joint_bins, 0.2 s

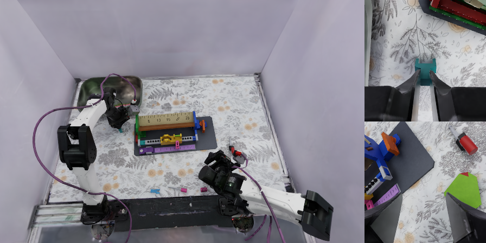R joints 61 51 21 -33 60 92, 204 -207 88, 87 -23 -44, -44 -76 -47, 68. L joints -3 120 94 -58 13 64, 411 274 49, 9 -24 -97, -93 -38 0, 13. Camera -81 -27 966, 48 -3 -88, -4 -100 1

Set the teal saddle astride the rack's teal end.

128 128 128 128 128 128 186 128 126 137 116 128 128 0
